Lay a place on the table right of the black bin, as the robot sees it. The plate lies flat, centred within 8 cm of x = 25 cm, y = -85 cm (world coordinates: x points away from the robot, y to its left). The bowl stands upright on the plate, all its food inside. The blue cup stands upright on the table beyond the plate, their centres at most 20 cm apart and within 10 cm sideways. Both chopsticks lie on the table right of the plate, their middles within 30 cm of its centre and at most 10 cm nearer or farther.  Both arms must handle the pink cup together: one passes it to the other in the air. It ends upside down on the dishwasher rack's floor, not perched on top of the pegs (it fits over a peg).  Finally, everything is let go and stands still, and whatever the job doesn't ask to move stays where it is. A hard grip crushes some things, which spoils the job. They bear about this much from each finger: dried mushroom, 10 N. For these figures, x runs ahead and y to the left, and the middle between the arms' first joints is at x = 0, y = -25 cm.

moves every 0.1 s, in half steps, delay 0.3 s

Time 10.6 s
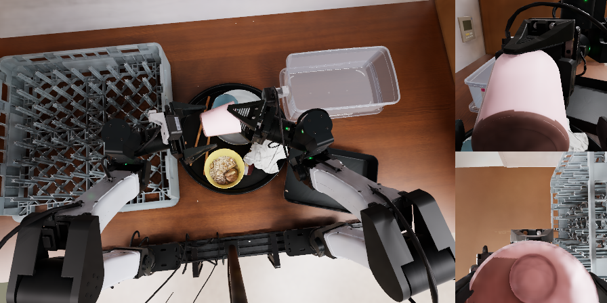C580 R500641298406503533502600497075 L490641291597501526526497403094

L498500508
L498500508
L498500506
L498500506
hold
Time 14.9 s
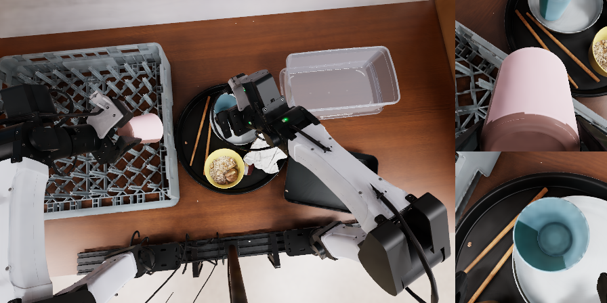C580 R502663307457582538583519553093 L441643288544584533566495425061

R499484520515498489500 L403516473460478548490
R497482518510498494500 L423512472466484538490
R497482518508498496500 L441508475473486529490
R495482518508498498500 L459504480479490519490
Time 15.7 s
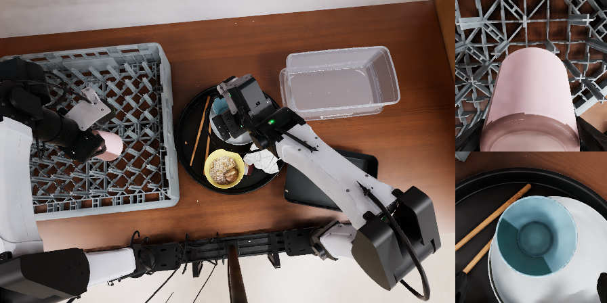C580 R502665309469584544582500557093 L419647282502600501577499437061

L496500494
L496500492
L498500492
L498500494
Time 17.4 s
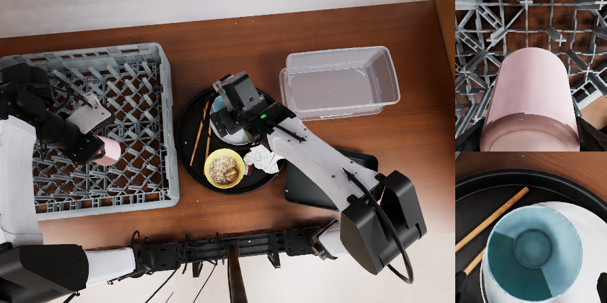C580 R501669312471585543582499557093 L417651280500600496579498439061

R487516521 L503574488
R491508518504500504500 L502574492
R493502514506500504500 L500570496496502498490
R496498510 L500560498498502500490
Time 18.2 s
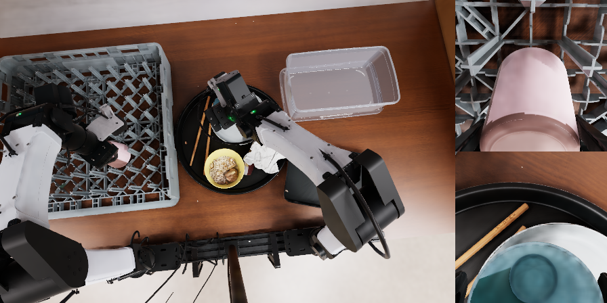C580 R496677318469583546582499557093 L417671281500600498579499439061

L502520492
R500504498 L502518490
R500506496 L502518492
R502506496 L502518492
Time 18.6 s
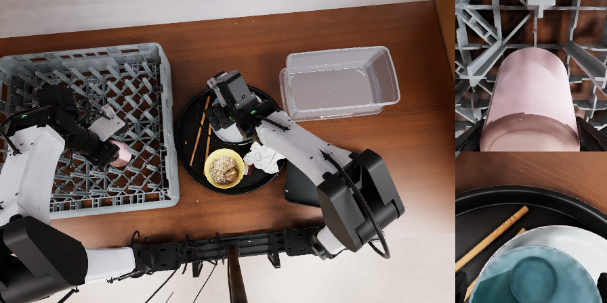C580 R496676318469583546582499557093 L416673282499600499579500439061

R502506496 L502514494
R502506496 L502508496
R502506496 L500504498
R502506496
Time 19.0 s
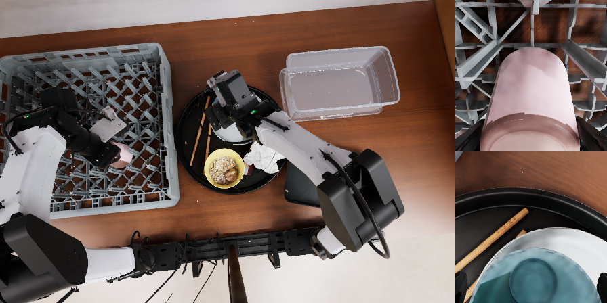C580 R496676319468583547582499557093 L417674281500600498579499439061

R502504496
R500504496
hold
hold
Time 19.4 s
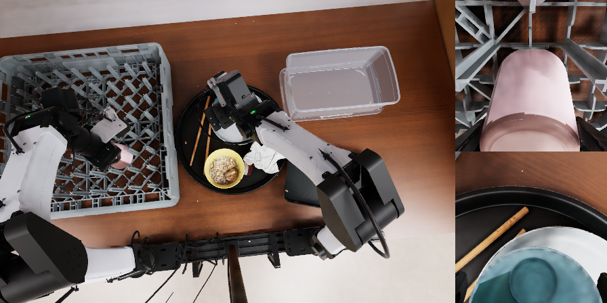C580 R496677319469583546582499557093 L417675281500600497579499439061

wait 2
R500500500500500500460 L502502500500500500517
R500500500500500500460 L502502500500500500517
R500500500500500500477 L502502498500500500513
R500500500500500500476 L500498502
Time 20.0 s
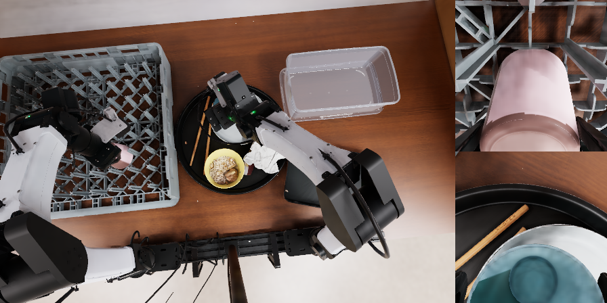C580 R496677318469583546582499557084 L417675281500600497579499439062

R500500500500500500476 L500496502
L500496502
R494462510504500504490 L497472512504500500500
R489426517510500506490 L495446522508500502500
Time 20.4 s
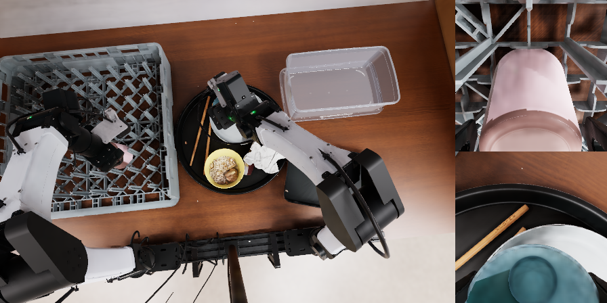C580 R496677318469583546582499557074 L417675280500600497579499439077

R487382519512500509490 L489422523512500503500
R485340525515500511490 L485408525514502505500
R505322522515504511490 L480394509514502505500
R529322517515508511490 L468380498514500505500
R557356513512514509490 L468390492512498505500
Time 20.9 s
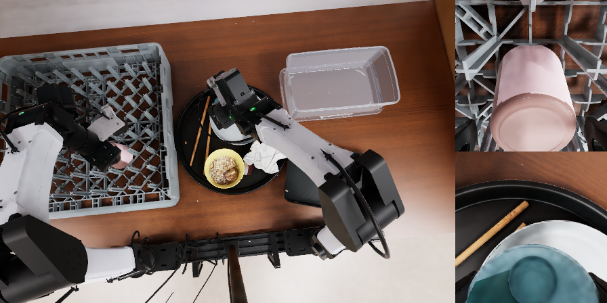C580 R496674318471585543582499557074 L416670281500600496579498438077

R573388514510518506490 L477408489510500502500
R564414511508514504490 L488438489508500502500
R548426510508512504490 L492454494508500502500
R526432509510508506490 L494462502510500502500
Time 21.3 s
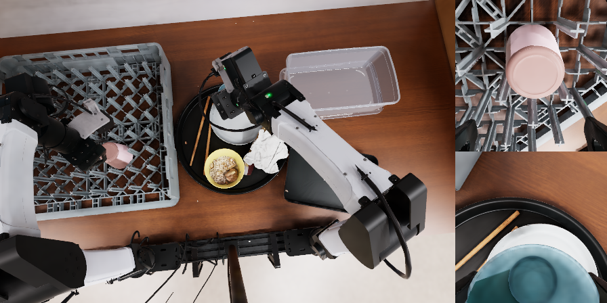C580 R502656318472585545584499554074 L413657278500600495579497439077

R516436507512504507490 L494464504510500502500
R508438506512502507490 L494466506512500503500
R506440506512502507490 L496468506512498503500
R504440508512502507490 L496468508512498503500
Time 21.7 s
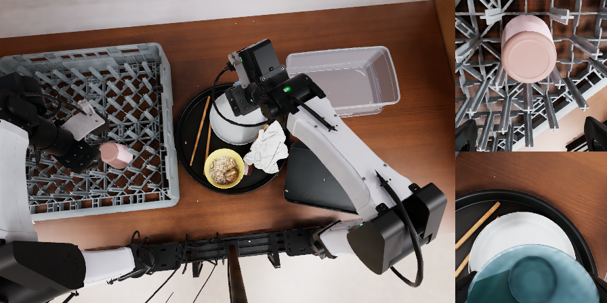C580 R510653319476586545587499549074 L413654276501600493578495438077

R504440508512502507490 L496468506512498503500
R504440508512502507490 L498472506510498502500
R504442508512502507490 L500482504506500500500
R502450508512502507490 L502494502
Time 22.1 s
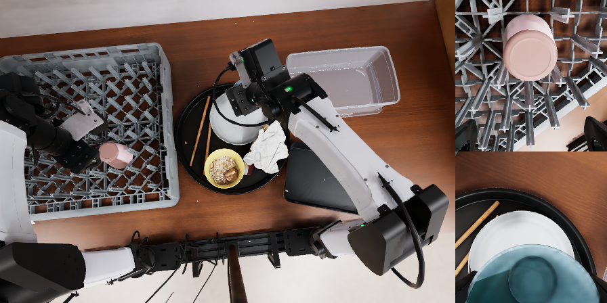C580 R510653318476586544587499549074 L412653277500600494578496438077

R502468504508502504490
R502492502
hold
R500504500
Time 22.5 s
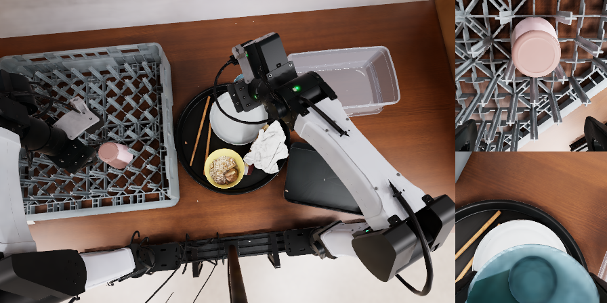C580 R511646319474583549588499548074 L412650277499600498579499438077

R500504500
R500504500
R500504500
R500504500
R500504500
R500504500
R500504500
R500504500
R500504500
hold
R500504500
R500504500
hold
R500504500
R528504499498504500490
R556504501498510500490
R604504501498518500490
R634496500502524500490
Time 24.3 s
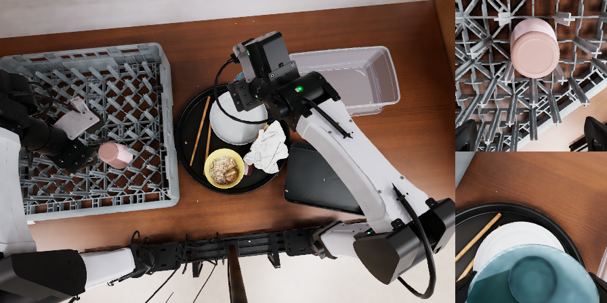C580 R511645320474583550588499548074 L412650277500600498579499438077

R650488503504526500490
R652488505504524500490
R650494505502524500490
R650500503502522500490
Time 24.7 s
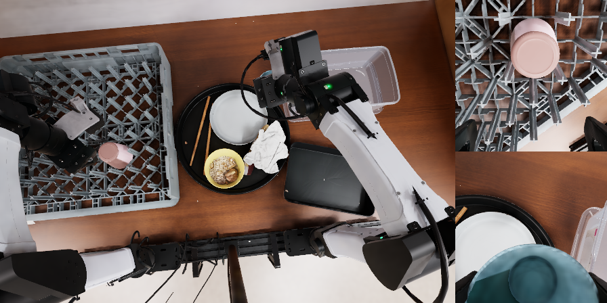C580 R530646322482584551594499534074 L412650277500600498579499438077

R648500501500522500490
R648498503502522500490
R648498505502522500490
R648496511502522500490
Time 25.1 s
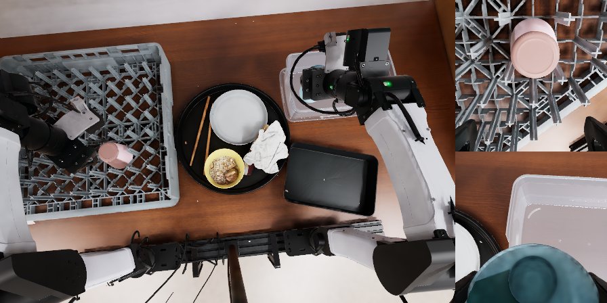C580 R559645324493583555599499513074 L412650277500600498579499438077

R649496519502522500490
R651500521500522500490
R653502519500524500490
R653502519500524500490
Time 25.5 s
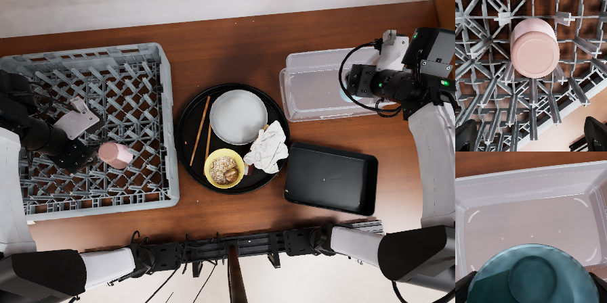C580 R588645325504583556600499493074 L412650277500600498579499438077

R653502517500524500490
R655500520500524500490
R653508515500526500490
R652514513498528500490
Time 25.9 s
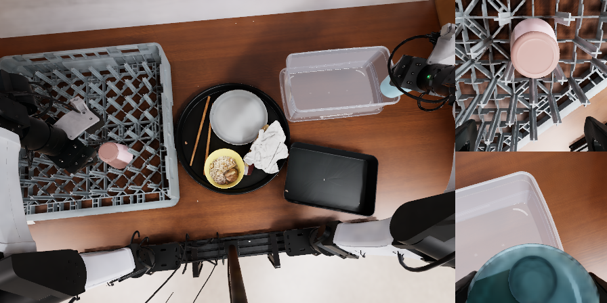C580 R617644327516582555597499474074 L412650277500600498579499438077

R620548498492530506490
R595578489488534509490
R555618483485534511490
R533642482486536509490
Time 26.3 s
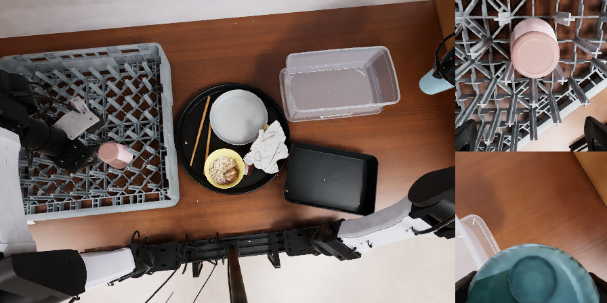C580 R644645329525582552591499458074 L412650277500600498579499438077

R516636491492530504490
R506628496494526502490
R502602500496516502490
R498582498496510502490
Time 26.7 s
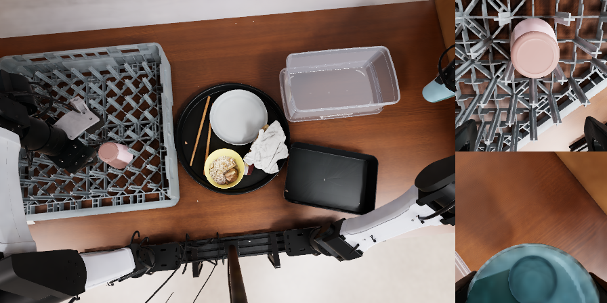C580 R654657328530584546583500445074 L412650277500600498579499438077

R494566500496504502490
R490560500
R490550500494502502490
R490544500
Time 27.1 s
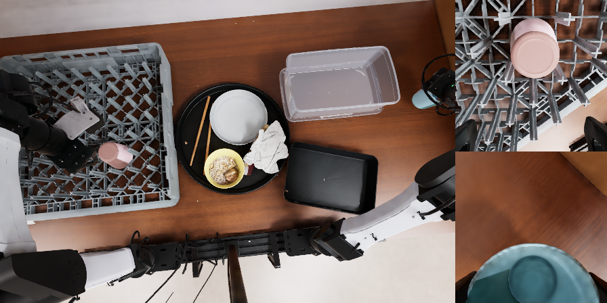C580 R657672328536582544577500436074 L412650277500600498579499438077

R490538500494500502490
R488534499494500502490
R486534497494498502490
R486536497492498502490
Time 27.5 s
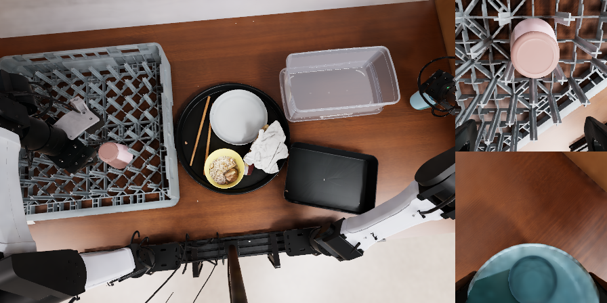C580 R658675329537582544576501435074 L412650277500600498579499438077

R486534497492498502490
R488526499494498502490
R492518500
R498506500
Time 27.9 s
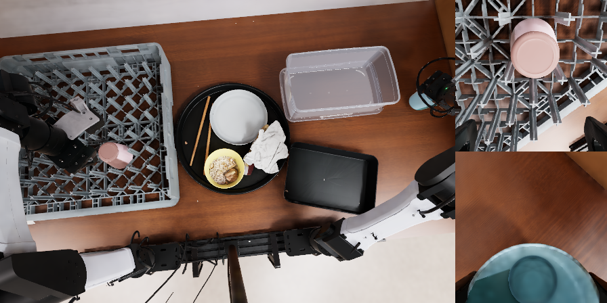C580 R658676329537582544576500435074 L412650277500600498579499438077

hold
hold
hold
R500500500500500500520
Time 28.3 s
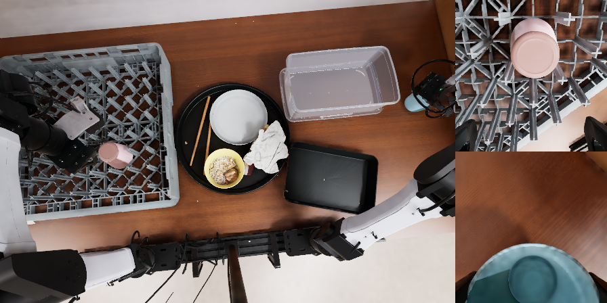C580 R656679329536583542576500435074 L412650277500600498579499438077

R500500500500500500520
R500500500500500500515
hold
hold
hold
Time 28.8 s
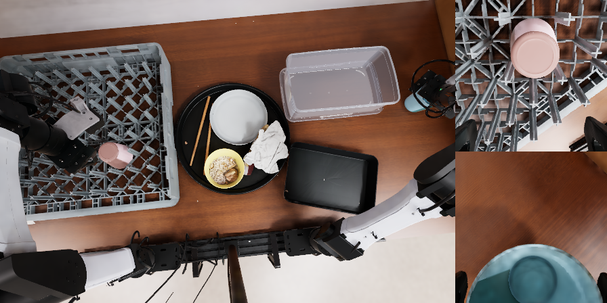C580 R656679329536583542576499435093 L412650277500600498579499438077

R490476492
R483450481502500498500
R467426468502496496500
R460392464504492492500
R432370463503480486500
R402372457499472484500
R368408456493464486460
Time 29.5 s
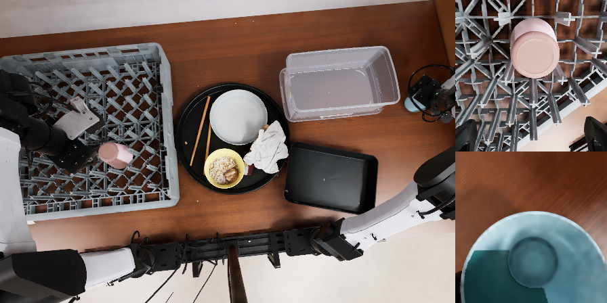C580 R653679324534585539577499436093 L412650277500600498579499438077

R354438461491462488460
R347462467489462487460
R349472471491464488476
R353472475493464486488
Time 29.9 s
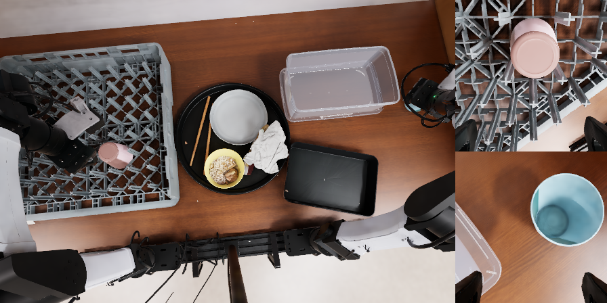C580 R635665318532585542585494448063 L412650277500600498579499438077

R355472475495466486500
R355474477495468486500
R355476475495468488500
R357478475495470488500
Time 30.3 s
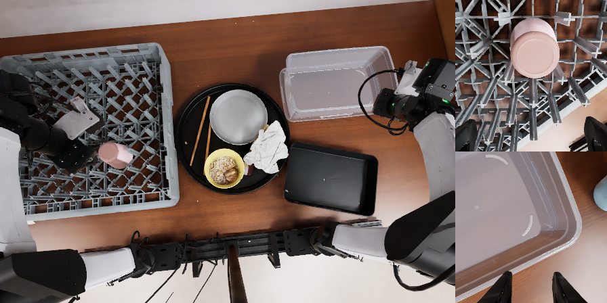C580 R607664314526587542594486470030 L412650277500600498579499438077

R357478475494474490500
R355480477494474490500
R355480477496476492500
R355476483498476492500
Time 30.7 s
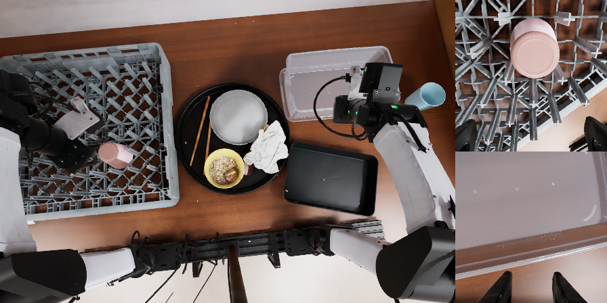C580 R579663311521588542598479495030 L412650277500600498579499438077

R354474489498476494500
R350478495498476496500
R348482491496476496500
R350492487494474494500
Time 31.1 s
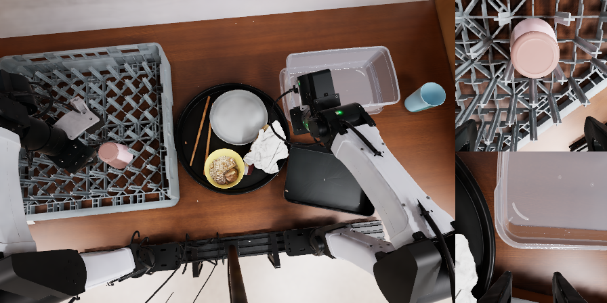C580 R551664306517591539595474519030 L412650277500600498579499438077

R351502485492472494500
R359520483490470494500
R363534481490470494500
R385538484492474494500
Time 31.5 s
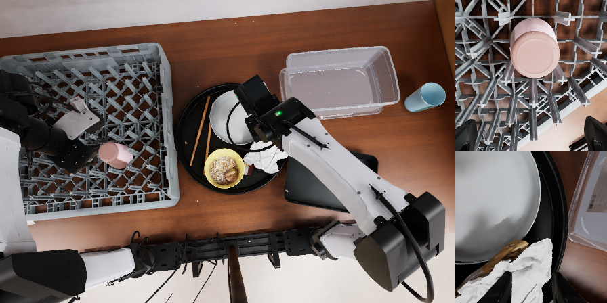C580 R524665302513592536587472540030 L412650277500600498579499438077

R403538487492476496500
R430526493494484498500
R448516497496488502500
R464502500498492504500
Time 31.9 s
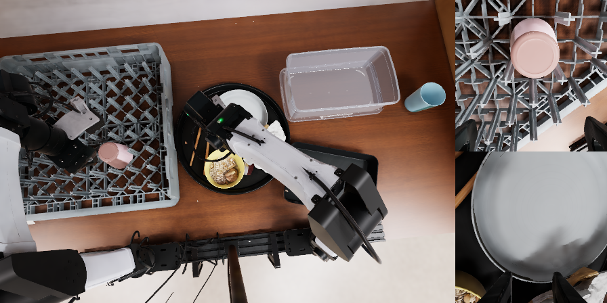C580 R502674298513594532576470558030 L412650277500600498579499438077

R472494503500494504500
R478488505502496506500
R482486505502498506500
R486486505502498506500
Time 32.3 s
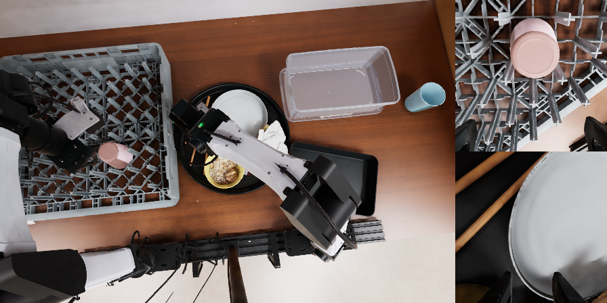C580 R495680297514594530571470563030 L412650277500600498579499438077

R486486505
R486486505
R488486505
R488486505
R490490504
R494492502
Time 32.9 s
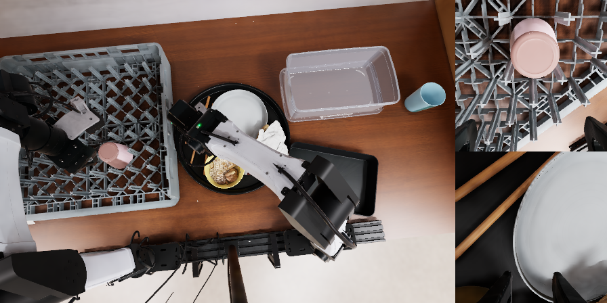C580 R494680297513594530571470564030 L412650277500600498579499438077

R498496500
hold
hold
R504524498496500496500
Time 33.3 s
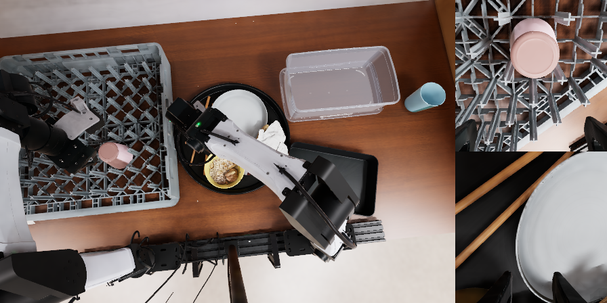C580 R493678298511594531571471564030 L412650277500600498579499438077

R506548496494500494500
R502564500496500496500
R502572502
R508566496496500496500
R510560494496502494500
R512546493496502494500
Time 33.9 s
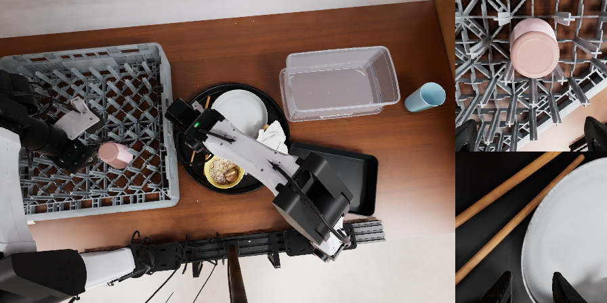C580 R490683299509594532571472564030 L412650277500600498579499438077

R512538493496502496500
R514530491496502496495
R517526489496502494495
R519526489494502494492
